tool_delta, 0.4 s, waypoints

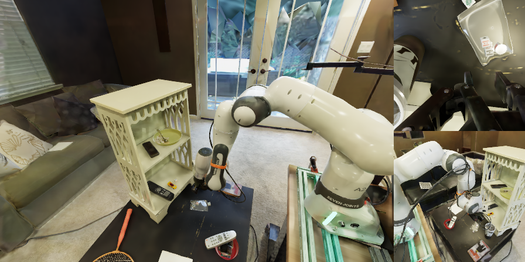R -35 839 669, -16 98 12, -47 3 -88, 30. Camera 967, -2 52 86, 100 4 0

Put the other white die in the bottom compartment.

R590482513482485457505
